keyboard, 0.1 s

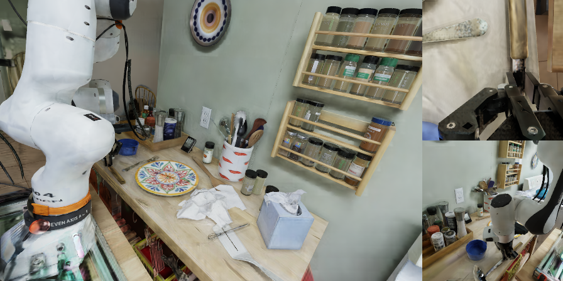R -366 505 799, 17 97 -17, -73 1 -68, 18. Camera 521, 7 37 93, 98 -18 0

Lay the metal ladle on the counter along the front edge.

> a1 r5 w1 z6
